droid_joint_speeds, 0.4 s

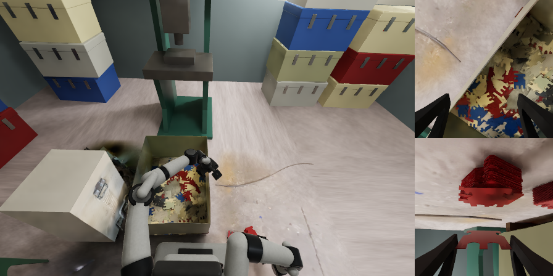R joints -24 65 -99 -64 -109 51 5, 241 -388 100, 71 26 -65, -34 94 0, 53. L joints -98 14 -83 -67 21 -10 -73, 478 -61 493, -5 -17 -98, -65 75 -10, 69. Camera -45 -35 1349, 69 -1 -72, 2 -100 3

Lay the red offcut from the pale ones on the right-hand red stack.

[0.04, -0.04, 0.04, 0.06, 0.01, 0.00, 0.02, 0.52, 0.00, 0.00, 0.00, 0.00, 0.00, 0.00, 0.00, 0.22]
